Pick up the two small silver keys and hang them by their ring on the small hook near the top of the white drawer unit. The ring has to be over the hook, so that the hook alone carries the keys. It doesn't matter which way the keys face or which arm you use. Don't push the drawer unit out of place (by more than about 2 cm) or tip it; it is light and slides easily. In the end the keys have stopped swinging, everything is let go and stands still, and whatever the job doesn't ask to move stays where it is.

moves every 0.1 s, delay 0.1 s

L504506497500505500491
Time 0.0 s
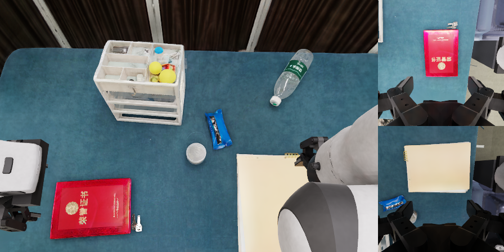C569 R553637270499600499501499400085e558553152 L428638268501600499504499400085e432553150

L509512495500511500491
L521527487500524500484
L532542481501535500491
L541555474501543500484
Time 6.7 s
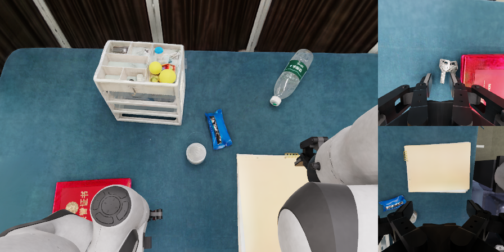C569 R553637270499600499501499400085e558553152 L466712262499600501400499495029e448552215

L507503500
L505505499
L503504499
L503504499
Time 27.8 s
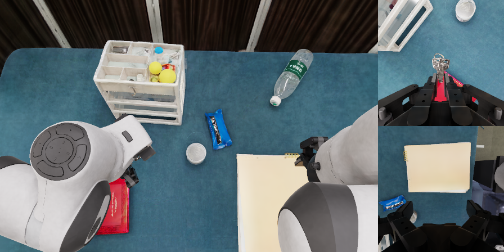C569 R553637270499600499501499400085e558553152 L462663291500598520570515430010e435545180

L507491540502452486490
L507492540502452486490
L507494541502458487490
L508497541502465488490
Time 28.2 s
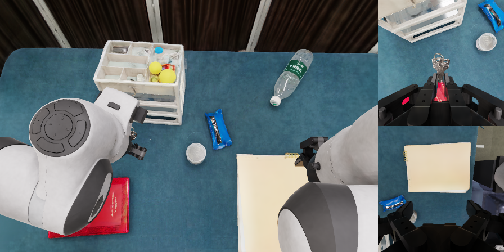C569 R553637270499600499501499400085e558553152 L463659300500597524596507472010e437545184

L508500535501477491490
L507503530500487494490
L506505522500494496490
L505505517500497497490
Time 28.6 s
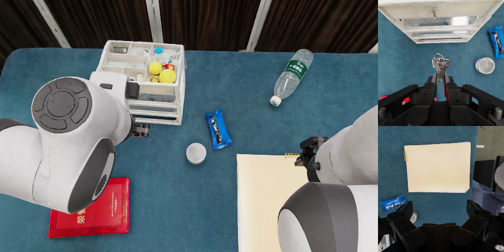C569 R553637270499600499501499400085e558553152 L464658306502597525600501491010e438545189

L504505513
L503504511
L503503510
L503503510
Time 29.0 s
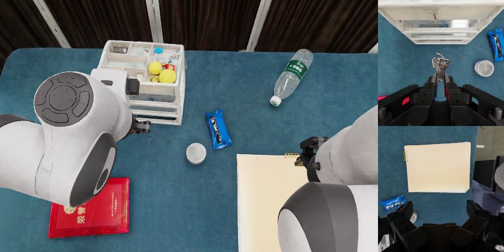C569 R553637270499600499501499400085e558553152 L465658307502597524600500492010e438545191

L503503509
L502503507
L502502504
hold
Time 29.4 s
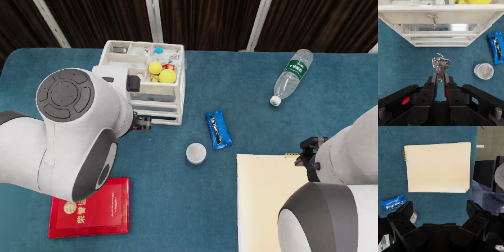C569 R553637270499600499501499400085e558553152 L465659310503597525600499492010e438545193

hold
L501499498
L500499498
L500499498
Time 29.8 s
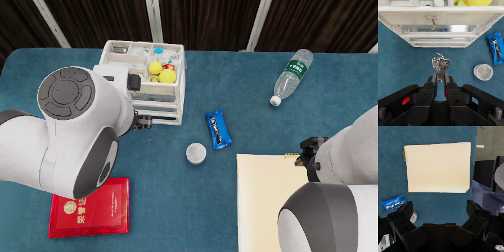C569 R553637270499600499501499400085e558553152 L465659310503597525600499492010e438546194

L499499498
L499499498
L499499498
L499499498
L499499498
L499499498
L499499498
L499499498
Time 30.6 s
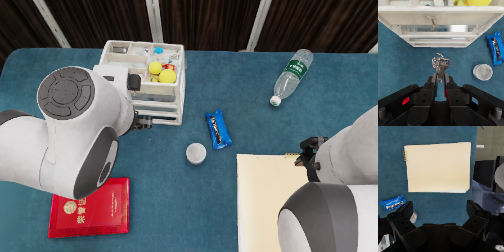C569 R553637270499600499501499400085e558553152 L466659310503597525600499492010e438546194

L499499498
L499500498
L499500498
L499501498
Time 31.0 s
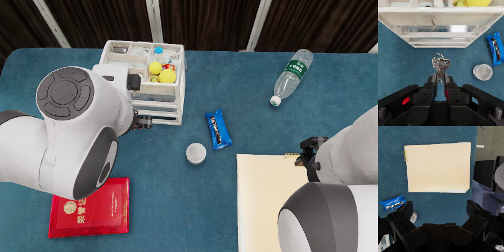C569 R553637270499600499501499400085e558553152 L465659310503597525600499492010e438545194

hold
hold
hold
hold
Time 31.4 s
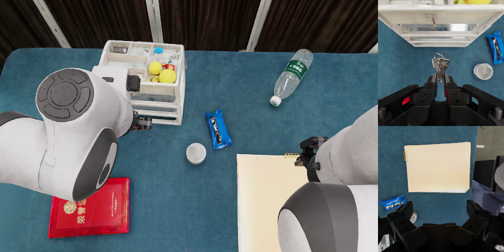C569 R553637270499600499501499400085e558553152 L465659309503597525600499492010e438545194

hold
L498501507
L495503514
L492507524
L490510535
L493514539
L497518539
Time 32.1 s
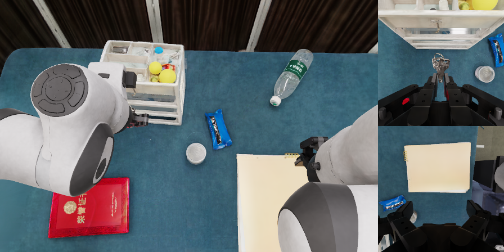C569 R553637270499600499501499400085e558553152 L463659314504597526600498493010e437546197

L500516531
L501512523
L501508517
L500504514
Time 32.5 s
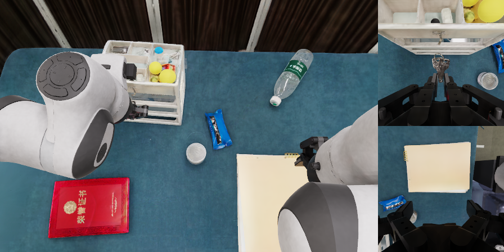C569 R553637270499600499501499400085e558553152 L463663318504597525600498492010e437547203

L499503512
L499503511
L499504510
L500504507
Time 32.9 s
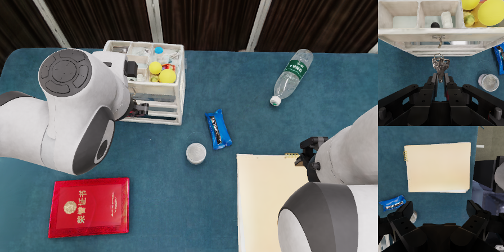C569 R553637270499600499501499400085e558553152 L462663320503597525600499491010e436547205

L501503504
L501501502
hold
L500498499
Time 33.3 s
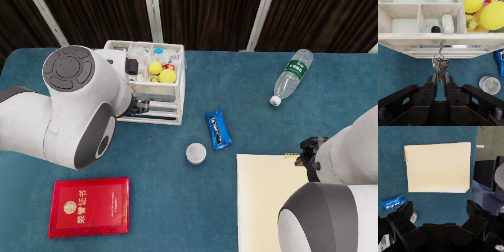C569 R553637270499600499501499400085e558553152 L463664322503597525600499492010e436548207

L500498498
L500498498
L500498498
L500499498
L500499498
L500499498
L500499498
L500499498
L500499498
L500499498
L500499497
L500500497
L500500497
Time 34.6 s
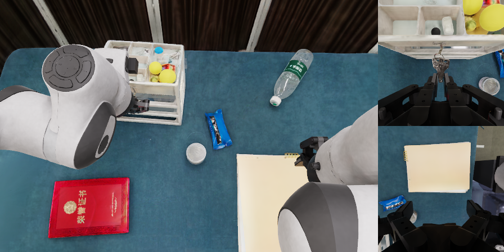C569 R553637270499600499501499400085e558553152 L463663322503597525600499492010e436548207

L500501497
L499501498
hold
hold
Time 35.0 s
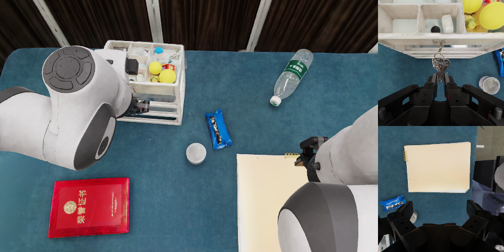C569 R553637270499600499501499400085e558553152 L463663321503597525600499492010e436548207

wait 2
L500501502
L501503503
L501504504
L501506505
L502507506
L502509507
L503510508
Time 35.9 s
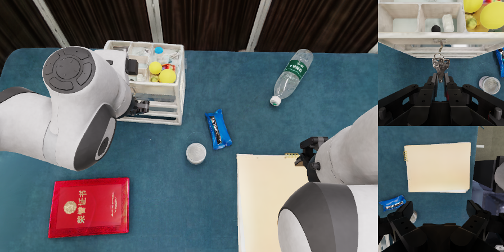C569 R553637270499600499501499400085e558553152 L462664321503597525600499492010e436548207

L503511509
L504512510
L504512511
L504511512
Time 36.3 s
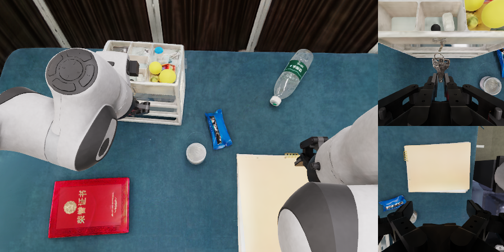C569 R553637270499600499501499400085e558553152 L463665321503597525600499492010e436548208

L504511512
L504509512
L504507512
L503505512
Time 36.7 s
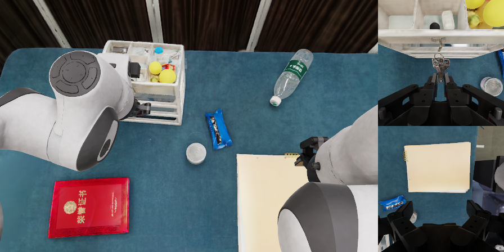C569 R553637270499600499501499400085e558553152 L463667322503597525600499492010e436548210

L503504511
L503504510
L502504507
L501503504
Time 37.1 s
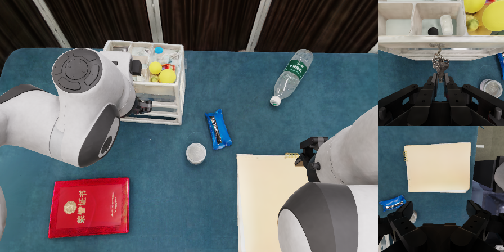C569 R553637270499600499501499400085e558553152 L464668324503597525600499492010e436549212

hold
hold
L499498499
L500497498
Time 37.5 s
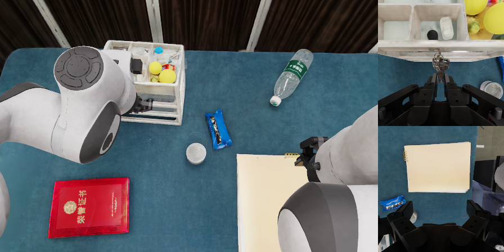C569 R553637270499600499501499400085e558553152 L464669325503597525600499492010e436550213

L500498498
L500498498
L500498498
L499498498
L499498498
L499498498
L499498498
L499498498
L499499498
L499500497
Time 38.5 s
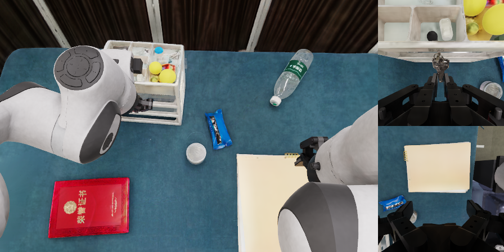C569 R553637270499600499501499400085e558553152 L464668325503597525600499492010e436549213

L499500497
L499501497
L500501497
L500502498
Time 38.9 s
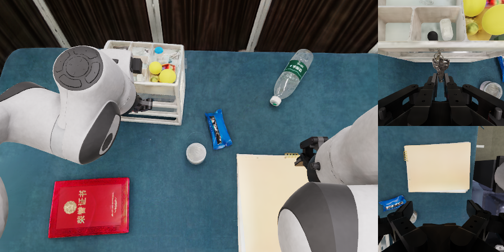C569 R553637270499600499501499400085e558553152 L464668325503597525600499492010e436549213

hold
hold
hold
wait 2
L500500500500500500526
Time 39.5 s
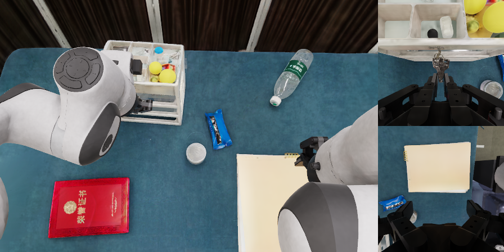C569 R553637270499600499501499400085e558553152 L464668324503597525600499492010e436549212

L500500500500500500526
L500500500500500500525
L500500500500500500517
L500500500500500500509
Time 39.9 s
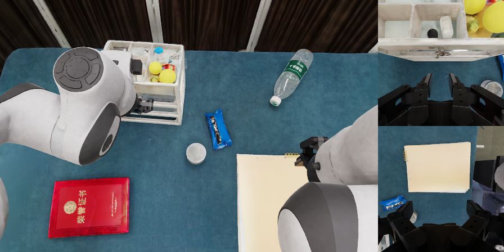C569 R553637270499600499501499400085e558553152 L464668324503597525600499492035e436549212

hold
hold
hold
hold
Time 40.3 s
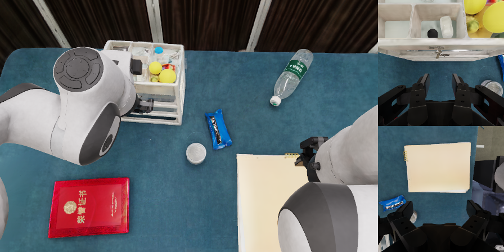C569 R553637270499600499501499400085e558553152 L464668324503597525600499492036e436549212

hold
hold
hold
L499498489500500500514
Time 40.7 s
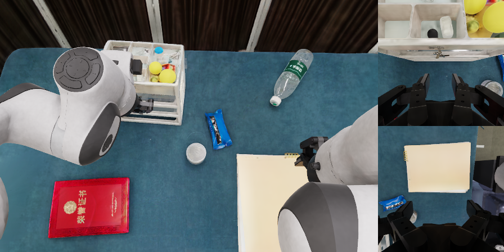C569 R553637270499600499501499400085e558553152 L464668324503597525600499492036e436549212

L499495478500500500514
L498490468500500500525
L498485464500500500517
L498483465501500500514
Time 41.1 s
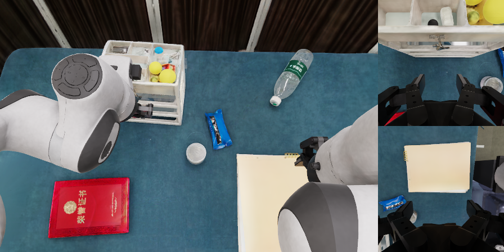C569 R553637270499600499501499400085e558553152 L463667319503597525600499493055e436548207

L498484468500501500509
L498488475
L498486474
L498483472
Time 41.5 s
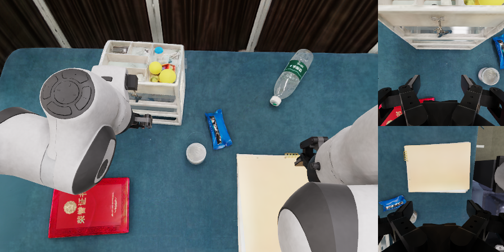C569 R553637270499600499501499400085e558553152 L463663311502597525600500493064e437546197

L499486478
L499490484
L499495490
L500499494
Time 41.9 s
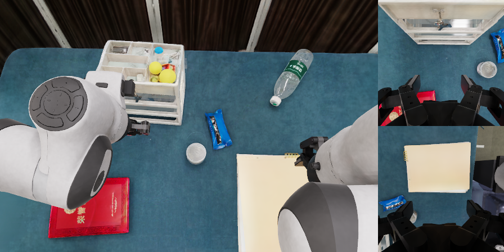C569 R553637270499600499501499400085e558553152 L462659307502597526600500493064e438545191

L500501496
L501502497
L501501498
hold
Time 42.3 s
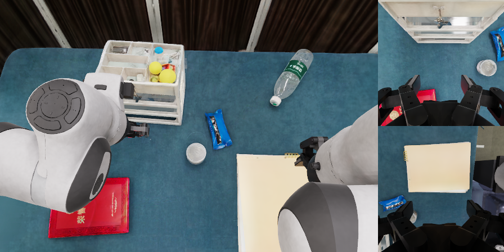C569 R553637270499600499501499400085e558553152 L462659306503597525600499492064e438545190

hold
hold
hold
hold
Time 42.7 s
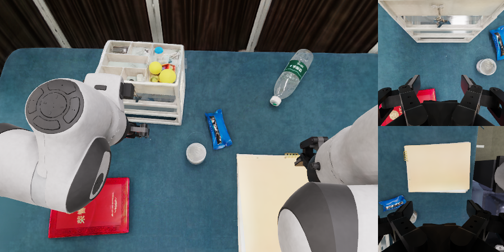C569 R553637270499600499501499400085e558553152 L462659306503597525600499492064e438545190

hold
hold
hold
hold
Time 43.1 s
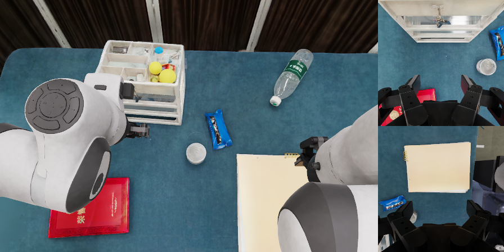C569 R553637270499600499501499400085e558553152 L462659306503597525600499492064e438545189

hold
hold
hold
hold
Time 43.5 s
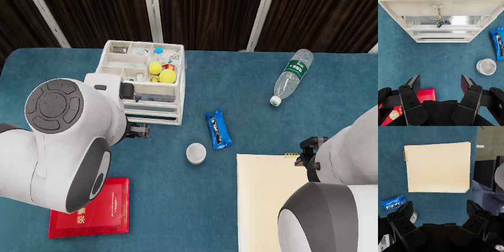C569 R553637270499600499501499400085e558553152 L462659306503597525600499492064e438545189

hold
hold
hold
hold
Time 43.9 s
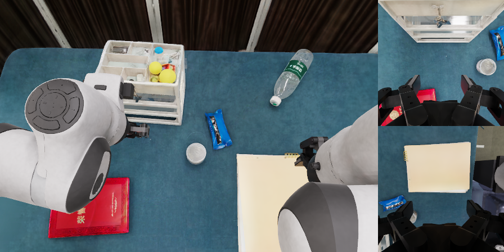C569 R553637270499600499501499400085e558553152 L462659306503597525600499492064e438545189

done
